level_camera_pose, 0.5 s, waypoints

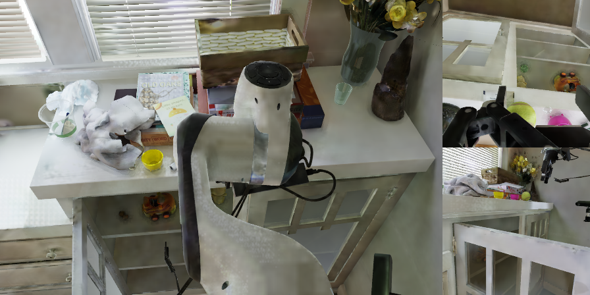R 52 635 468, -4 98 17, -97 0 -23, 78. Camera 757, 0 74 67, 100 0 0
R513659367496598517403500477078

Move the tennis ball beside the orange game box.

R510660391501595531401504491078
